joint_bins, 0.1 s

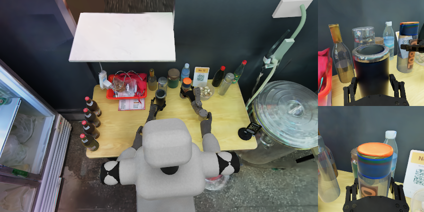R joints 13 8 -2 -57 8 -13 18, 620 -207 135, 95 28 -10, 29 -96 0, 64. L joints -9 7 37 -64 -12 -21 6, 538 -7 117, 91 -42 -1, -42 -91 -1, 72. Camera -133 44 1348, 45 -3 -89, -8 -100 0

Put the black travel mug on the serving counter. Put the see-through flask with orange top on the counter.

122 130 129 108 129 142 127 81 134 136 126 105 126 142 129 110
